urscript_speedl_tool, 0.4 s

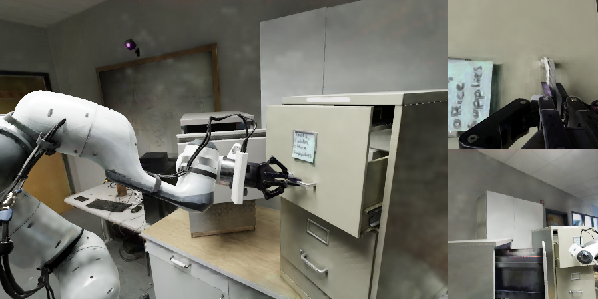R 195 247 600, 98 15 -13, -16 98 -7, 11. Camera 781, -1 23 97, 100 5 0

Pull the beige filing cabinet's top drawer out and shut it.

speedl(in_tool([0.065, 0.020, -0.089, 0.00, 0.00, 0.00]), a=5)
rq_move(255)
